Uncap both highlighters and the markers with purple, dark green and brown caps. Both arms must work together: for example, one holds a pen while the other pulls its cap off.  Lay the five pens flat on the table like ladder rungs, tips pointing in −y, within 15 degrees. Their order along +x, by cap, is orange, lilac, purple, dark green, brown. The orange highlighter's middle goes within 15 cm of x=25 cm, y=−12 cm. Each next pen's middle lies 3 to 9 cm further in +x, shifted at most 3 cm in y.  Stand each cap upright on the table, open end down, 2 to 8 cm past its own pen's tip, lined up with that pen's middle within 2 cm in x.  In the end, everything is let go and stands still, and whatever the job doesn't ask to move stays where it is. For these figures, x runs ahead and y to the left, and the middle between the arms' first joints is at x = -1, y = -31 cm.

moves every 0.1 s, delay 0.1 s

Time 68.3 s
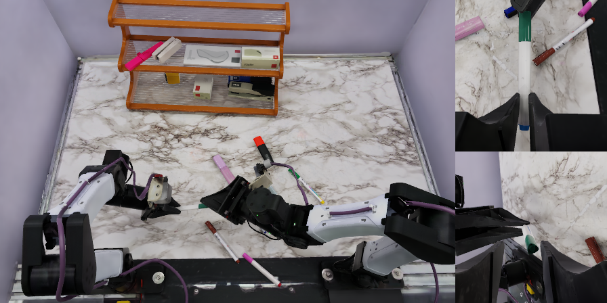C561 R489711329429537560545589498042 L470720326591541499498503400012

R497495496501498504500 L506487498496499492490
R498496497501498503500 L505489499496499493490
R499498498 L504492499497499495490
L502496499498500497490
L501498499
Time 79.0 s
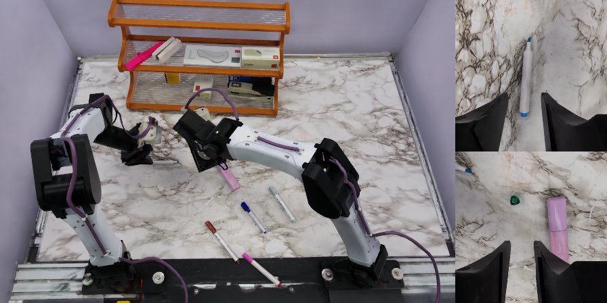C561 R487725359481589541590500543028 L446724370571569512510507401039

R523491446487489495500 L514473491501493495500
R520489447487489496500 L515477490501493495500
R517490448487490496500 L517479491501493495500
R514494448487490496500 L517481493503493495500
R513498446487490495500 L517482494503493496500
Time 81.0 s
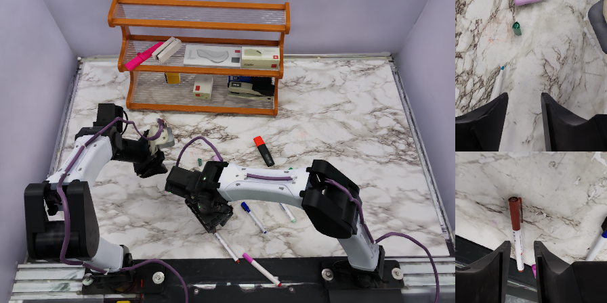C561 R492733318492599507578501563028 L458717358573564522529500404039

R503496489495499499500 L503489504506500499500
R503496491495499499500 L502489505505500499500
R503496491495499499500 L502489505505500499500
R503496491496499499500 L502489505505500499500
R503496492496499499500 L502490505505500499500
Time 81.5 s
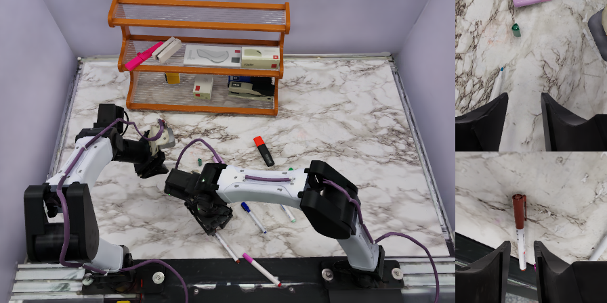C561 R493733317492600505577503563028 L459716359573564523529502404039

R501496495 L502492504504500499500
R500497497 L502495503
R499497499 L501498501
R498498501
R498499501
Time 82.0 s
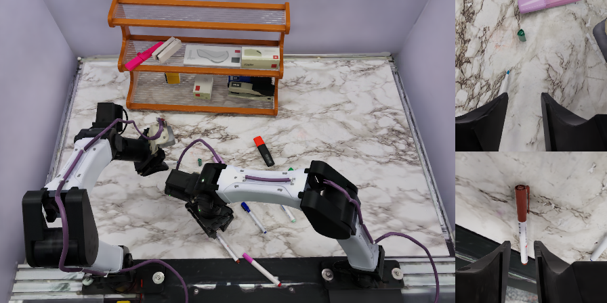C561 R493732315493600502577504563028 L459714360574563525529505404039

R498499501
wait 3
R501506500500500498500
R502511499500500497500
R502512498500500497500
R502515499499500496500
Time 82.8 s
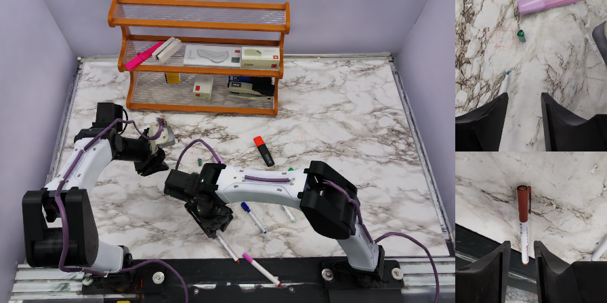C561 R493733315494600502577503564028 L459714360574562525529505404039

R503516500499500496500
R502516501499501496500
R502514501500501496500
R501512502500501497500
R500512502
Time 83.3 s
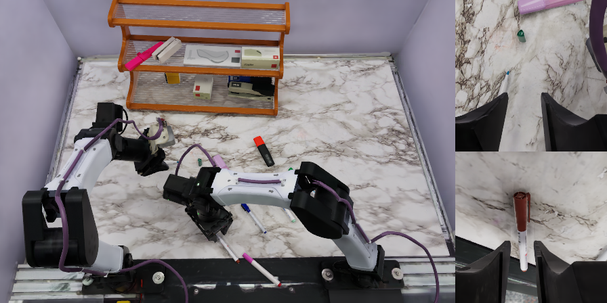C561 R494737314498600501577501564028 L459714360574562525529505404039

R500511502500501497500
R500509502
R500507502
R501505502
R501504502
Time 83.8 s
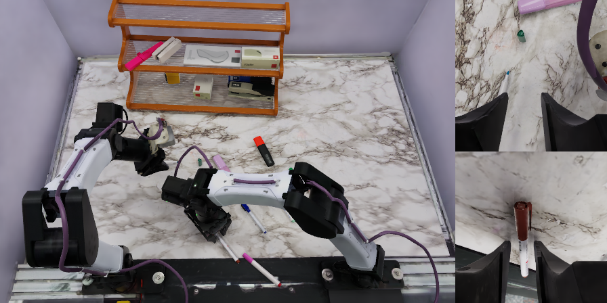C561 R493739314499600500577500564028 L459714360574562525529505404039

R500504502
R500504501
R500503501
hold
hold
hold
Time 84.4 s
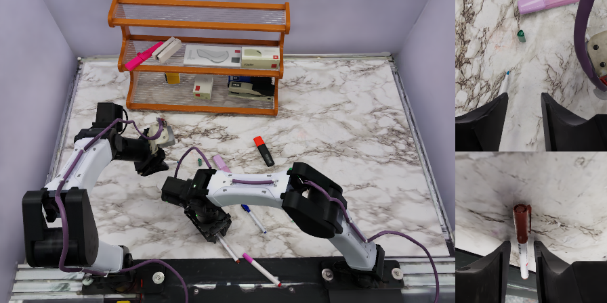C561 R493740314500600500577500563028 L459714360574562525529505404039

hold
R500500501500500500472
R500500501500500500472
R500500501500500500483
R501500501500500500492
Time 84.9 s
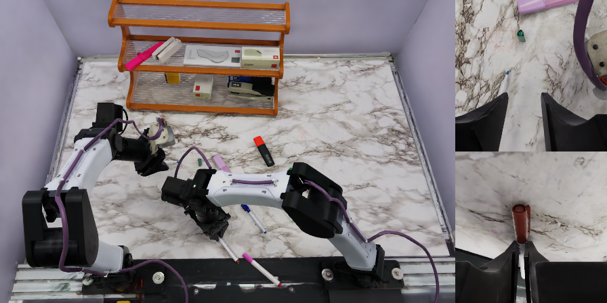C561 R493740314500600500577500563009 L459714359574563525529504404039

R501500501500500500492
R501500501500500500492
R499494501501500502492
R498489501501500503492
R498478501502500506492
R498468501503500509492
R499460504504504511492
R503456506505509512492
R506462508505516513492
R509470509505521512492
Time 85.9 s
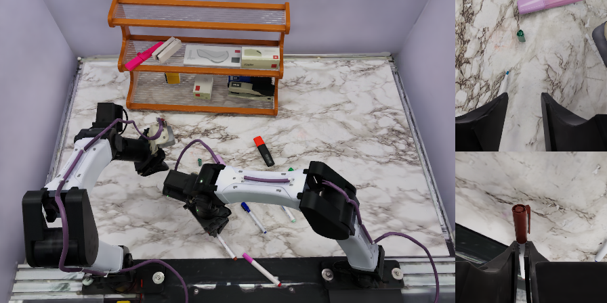C561 R492729315489599504580506560009 L459714359574563525529504404039

R510476512505524513492
R508477515505526514492
R508478518505527516492 L508499494500497499500
R507478520506527516492 L515497488500494498500
R507481522506527517492 L524495480500491496500
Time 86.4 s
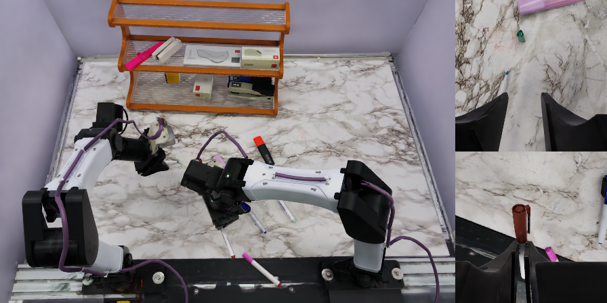C561 R496722318479597513592515536009 L461714358574562525530503405039

R507482523507527516492 L527494475500488496500
R508485524507527517492 L526494478500485496500
R509485525507527517492 L525496481500483496500
R509486525507527517492 L525497483499481496500
R509486526507527517492 L524497485499480496500
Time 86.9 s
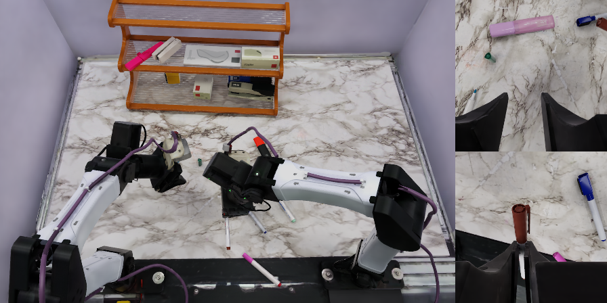C561 R501717326470591528595530505009 L475711344576557531538500407039

R508487527507527517492 L524496486499479496500
R510489527507528517492 L523496488500478495500
R511489528508528517492 L522496489500477495500
R511489528508528517492 L522496490500476495500
R511488529508528518492 L520495493500475495500
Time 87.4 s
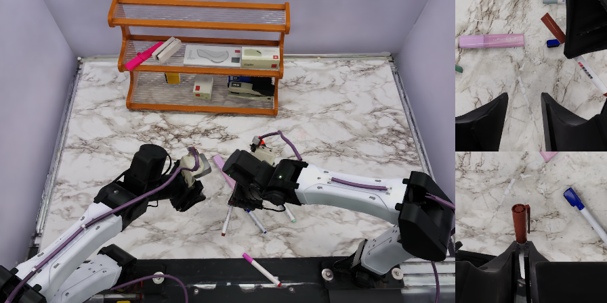C561 R505716332468585542588543482009 L487709334575555537547496412039

R511487529508528518492 L519495495501474494500
R512488529508528518492 L515495499502475494500
R513487529509528517492 L512495502503476494500
R509490523507521513492 L507497511503479495500
R506491517506514509492 L503500518504483495500
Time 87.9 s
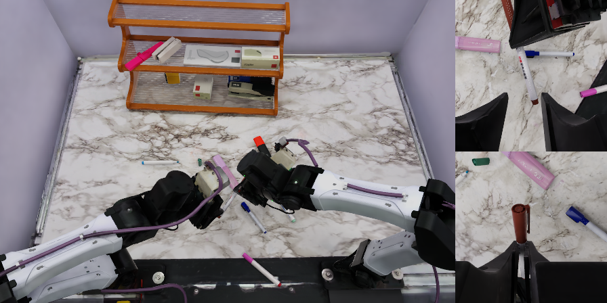C561 R509713340470576557571558460009 L496708326570554547559492420039

R503493511505508506492 L504506523504486496500
R504496508504505504492 L505509523504489497500
R504497506503503503492 L505508520504491497500
R505498505503503503492 L505506519505492497500
R504498504503502502492 L504503518505493496500
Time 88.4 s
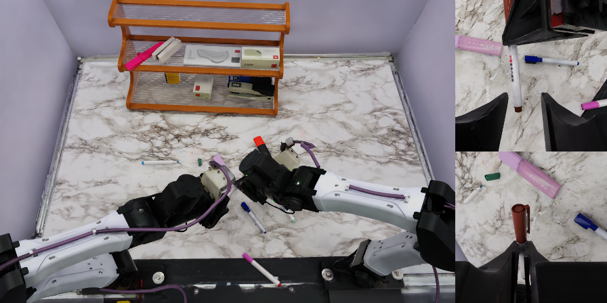C561 R509712341470574560567561458009 L498711328568554549563492423039

R502497503502501502492 L503503518505493496500
R500497502 L502504517505493497500
L502505517505493497500
L503505517504494497500
R501502499 L501504516504494497500
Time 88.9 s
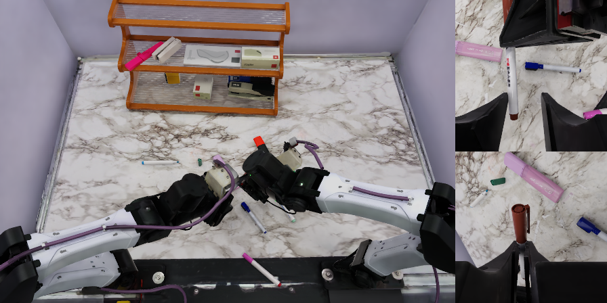C561 R509711343469572562565564458009 L501714331568554550564492423039

R501502499 L499501514504494497500
L498499512505494497500
L497499510504494498500
L497500510504495498500
L497500509504495498500
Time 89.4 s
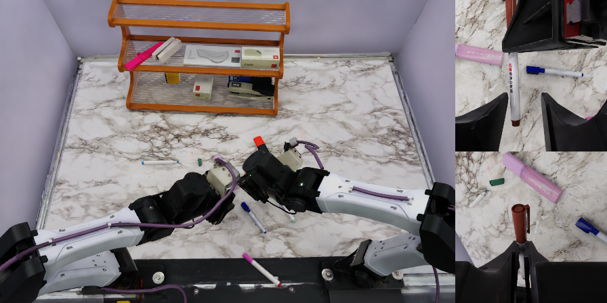C561 R510712343469572562565563458009 L501714332568553551564492424039

L497500509503495498500
L498498508503496499500
L499497506502497499500
L500498503
L500500501
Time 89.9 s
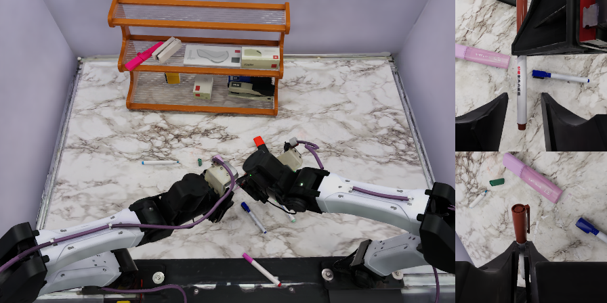C561 R510712343469572562565563458009 L501713334566550556567494426039

hold
hold
hold
hold
L499502500500500500486
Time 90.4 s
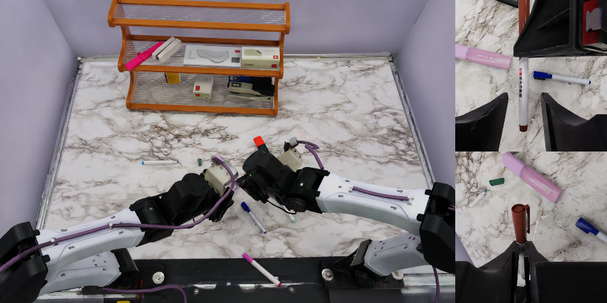C561 R510712342469572562565563458009 L501713334566550556567494426038

L499503500500500500486
L499503500500500500464
L500502500500500500473
L500501500500501500484
L500501500500501500491
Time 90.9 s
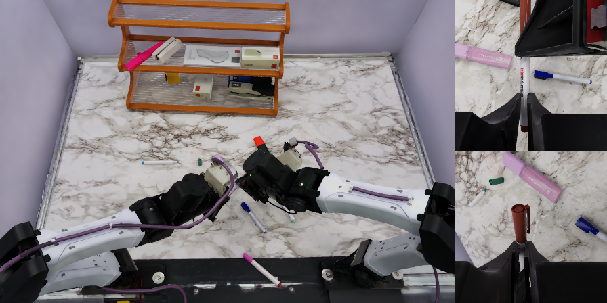C561 R510712342469573561565563459009 L500714334566550556568494427010

L500501500500501500491
L500501500500501500491
R500500499500500500518
R500500499500500500518
R500500499500500500516
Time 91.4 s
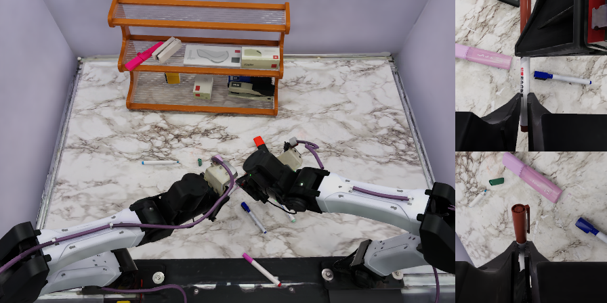C561 R510712343469572562565563458025 L500714335566550556568493427009

hold
hold
hold
hold
R495500496502498503516 L492500496501506499491
R489499492504495506516 L483501494502512498491
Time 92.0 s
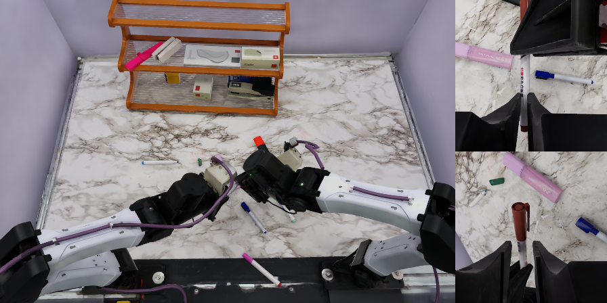C561 R510712342469572562565563458030 L500715334566550556567494426009

R481497486507491510511 L471502491503519497491
R472492482510488514500 L467498487505525495491
R465488480512486517500 L468499482505531495491
R463486482513485518500 L470504475504536497491
R462483483513485519500 L473508471503538498491
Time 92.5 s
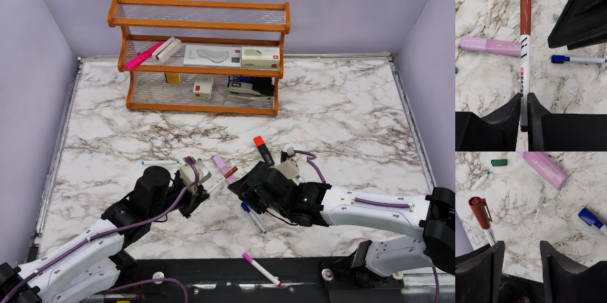C561 R505714336455564562563572471041 L484714337577543548554496416009

R463482485513486519500 L478509467502539497491
R468482488511489516500 L488506467501534496491
R470483490510490515500 L493502469500532495491
R473487491508491512500 L495495474501528494491
R476492490507491511500 L493491480502524494491
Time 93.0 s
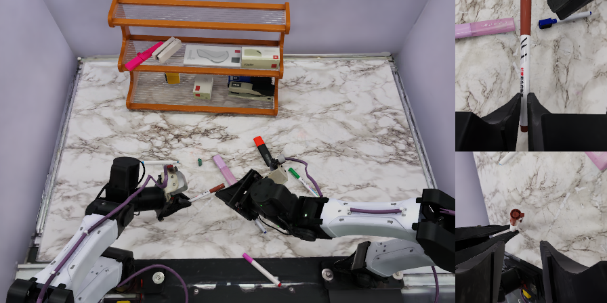C561 R497711332439549562552584486041 L475719331587543522526497404009

R479493489506491509500 L494490481502520493491
R482493490506492508500 L497491480501518493491
R482492491506493508500 L498491480500515493491
R483493491505493507500 L498491482499514493491
R483495490505493507500 L498489484499512493491
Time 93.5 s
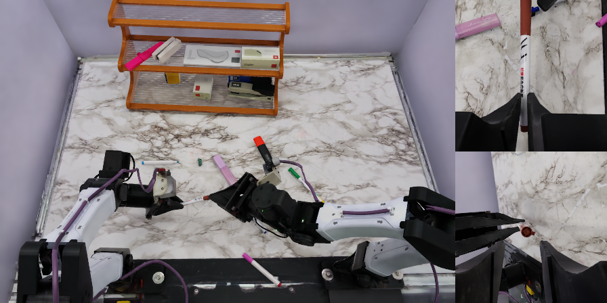C561 R493711330432540561547588494041 L470720330591541507508501400009

R484495490505493506500 L498489485498511493491
R487496491504494505500 L501487485498508493491
R489496493503495504500 L503486486497506493491
R491496494502496503500 L506485488496503493491
R492497494501497502500 L506486491495501493491
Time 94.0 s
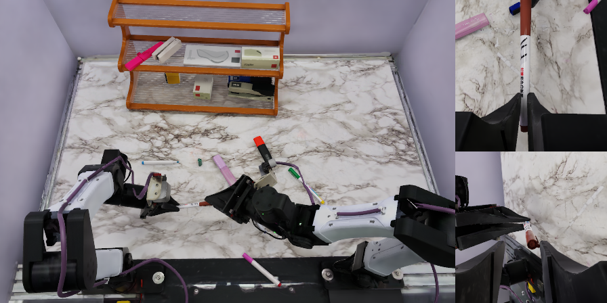C561 R491710329429536560544590498041 L469721328591541501499504400009

R493499494501497502500 L505486493495500494491
R493499494501497502500 L505486493494500494491
R494499495501497502500 L505488494494499495491
R496499497 L504492494494499496491
R498499499 L502496493495499497491
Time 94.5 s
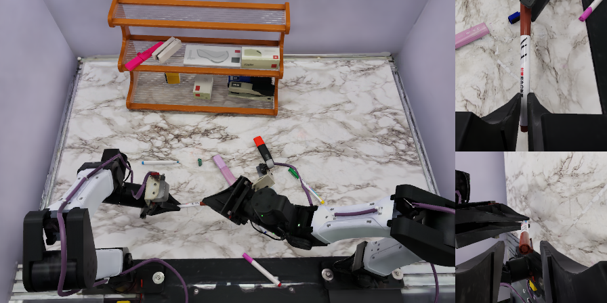C561 R490710328427535558542591499041 L470718327593537500498503400009

L501498494496499499491
L500500496
hold
hold
hold
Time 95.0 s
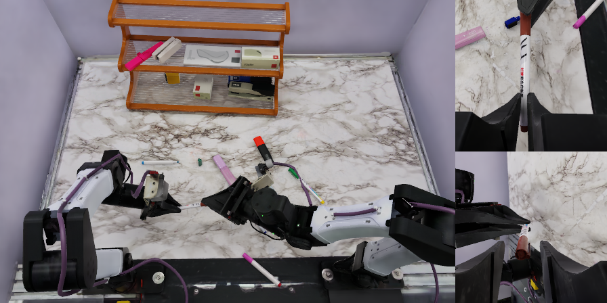C561 R489709327426534558542591500041 L470717326594535499499500400009

R501501499499500498494
R501501497499500498494
R501501498499500498460 L499502500
R500500498499501498464 L499502500
R500498500500501499477 L499503500
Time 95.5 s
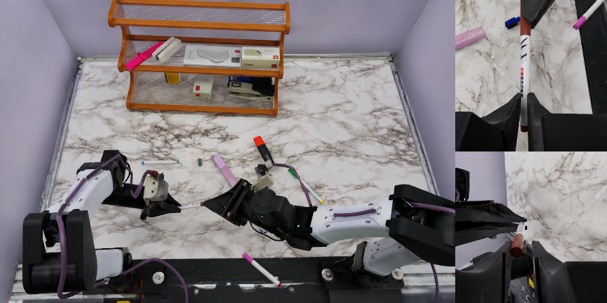C561 R489710327426535557543591500013 L470717326594535499500500400009

R501499501499501499488 L500502500
R500498500499501499488
R500498500499501499488
R507495501
R513492501
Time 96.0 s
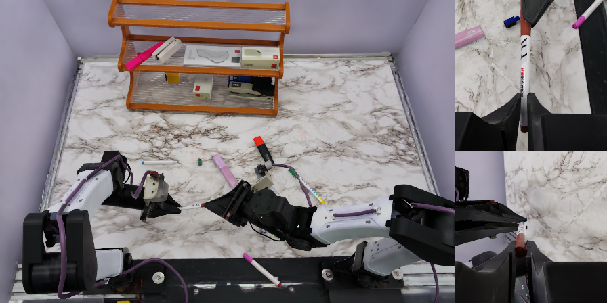C561 R490710326426536557543590500013 L471717326594535499499499400009

R522487501
R527487502 L498502501
R530489502 L495505502501500504491
R520492502 L496504502
R515495501 L498502501
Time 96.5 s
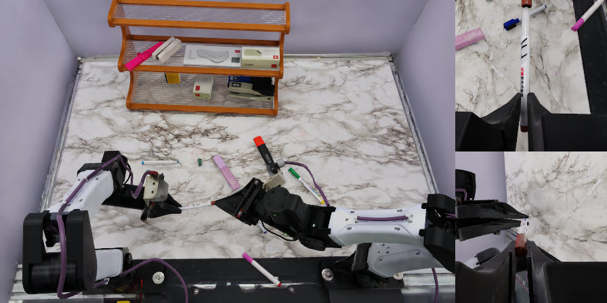C561 R498705326427536558544590499013 L470717326594535500500499400009

R512498501
R515501502
R515500503 L502498500
R514500503 L502497500
R513501502 L502497500
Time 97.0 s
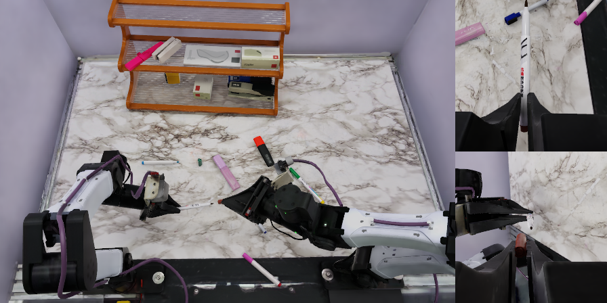C561 R501702326426535558542591499013 L470718326593537500500500400009

R512502502 L502498500
R511503502 L502498500
R509504503 L502498500
R506505503 L502498500
R505505503 L501498500
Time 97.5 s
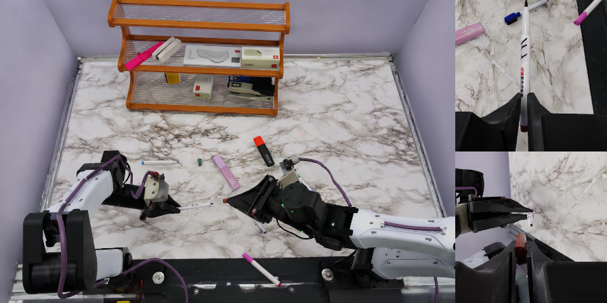C561 R504701325426536557543590499013 L470718326593537500500500400009

R504505503 L501498500
R504504503 L501497500
R503503504 L501497500
R503502503 L501498500
R501499502
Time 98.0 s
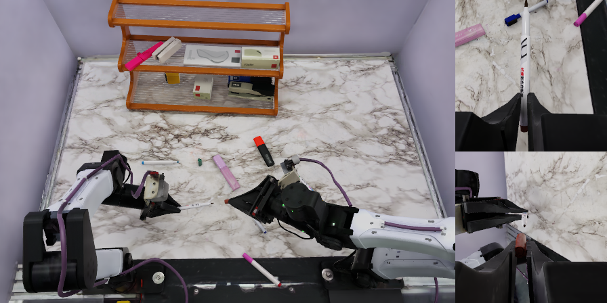C561 R505703326427537557545589498013 L470717326593536499499500400009

R500498501
R499496501
R498496501
R498496501
R499497500
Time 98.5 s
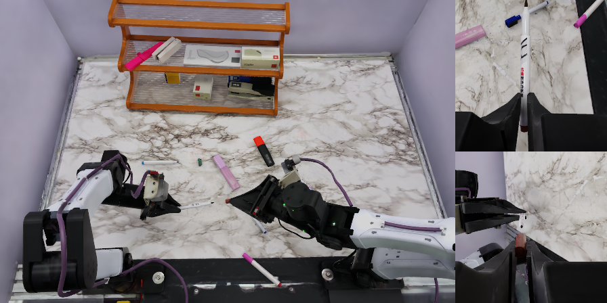C561 R505703326427537557544590499013 L470717326593536499499500400009

hold
hold
hold
R496502509501499496490 L496502508500500502491
R493505518502497491490 L492503516500500503491
R488508529503496485490 L487505527500500506491
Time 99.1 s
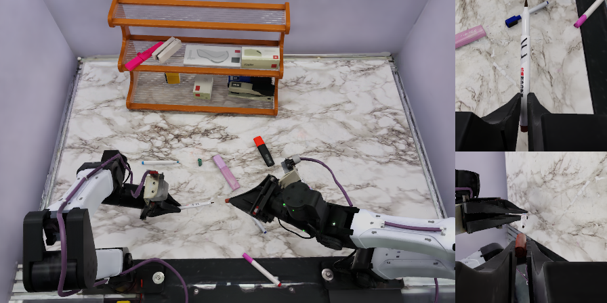C561 R505704328428538558546589499013 L470717328593535499499500400009

R482506534504493483490 L483507532500499508491
R480505534504491481490 L480509533500500510491
R482509532504490479490 L479511532500500511491
R484513531503490478490 L478513532500500512491
R485515530503490477490 L477514531500500512491
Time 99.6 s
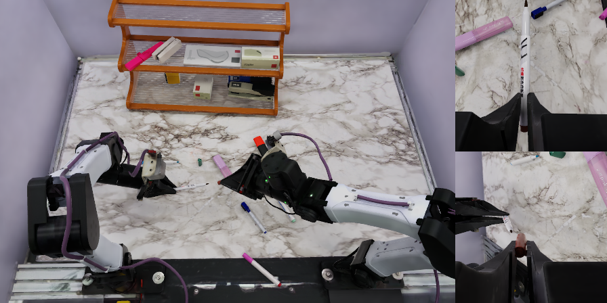C561 R497707344434551556565576508013 L465718343591541501501500400009

R487516531503491476490 L477514531499500513491
R488516532503491476490 L476514531499500513491
R489516532503491476490 L476514530499500513491
R490516533502492476490 L476513530498500512491
R491517532502492476490 L475514530498499512491
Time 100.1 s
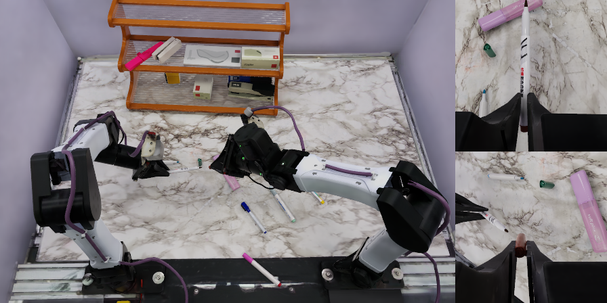C561 R491710357443562554579559517013 L459720356587549502501502400009

R492518533502492475490 L475514530497499512491
R494518533502493475490 L475514529497499513491
R495518534502494474490 L475513530497499513491
R497519534503494473490 L475514529497499513491
R499520534503495473490 L474515528496498512491
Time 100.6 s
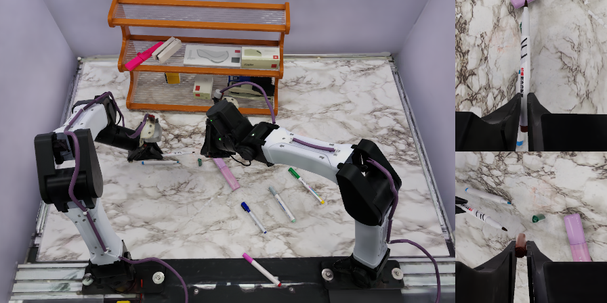C561 R483714371453572552588538528013 L453722370582557503500504400009

R501524533503495473490 L474518527495498512491
R503526532502495472490 L474520527495498512491
R508521521501497478490 L479517516495498511491
R511523516501497479490 L481520511495498510491
R513523511501498480490 L482521508495498510491
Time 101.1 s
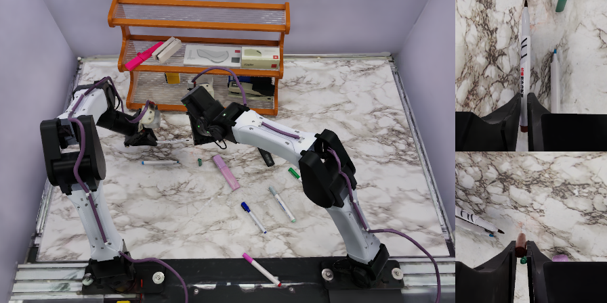C561 R479722382467579552592516535013 L448726381577563502501503400009

R508519513502498482490 L483522510496498509491
R508521510501499486490 L485523507497498508491
R511521504500500489490 L487522503498498508491
R512518501499501492490 L488520503499498507491
R509515502500502494490 L489520502499498507491
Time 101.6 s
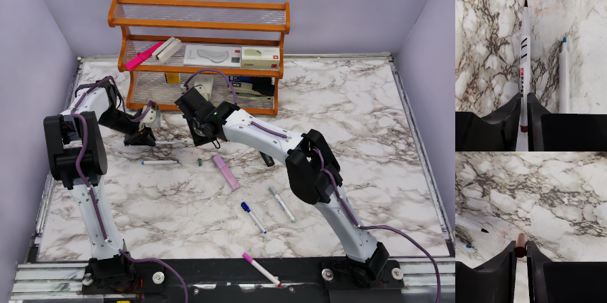C561 R479727385474581552592505539013 L446730384575566502501502400009

R508515501500502494490 L490520499497498506491
R508518501500502494490 L491521497497498506491
R508520501499502495490 L491521496497498505491
R508522501499502495490 L492522495497498505491
R508521500499502495490 L492521496497499505491
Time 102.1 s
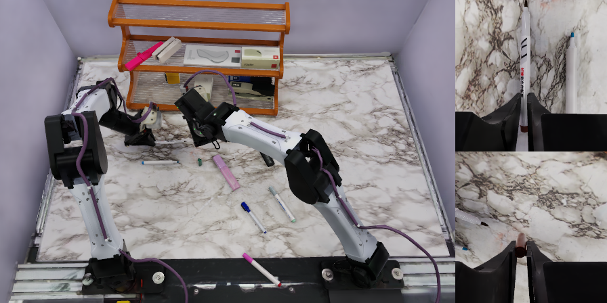C561 R480729386474581553592504539013 L446733384574567503502503400009

R507519499499502495490 L492518496497499505491
R508516500499502495490 L492516496497499505491
R508513500499502496490 L492514496497499505491
R508513500499502496490 L492513496497499505491
R508513499499502495490 L492513496497499504491
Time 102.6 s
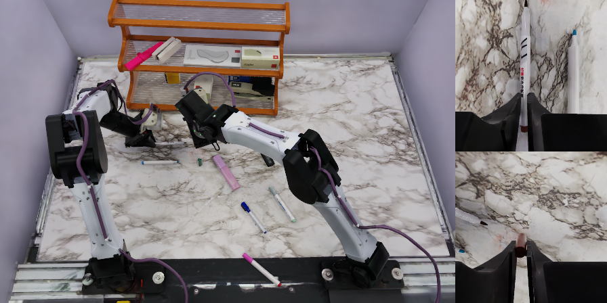C561 R480731385475581553592503539013 L445735385573568503502503400009

R507511499499502496490 L494512496497499504491
R506508499500502497490 L495508497498499503491
R504504499 L496504498
R502500499 L498500500
R500497501
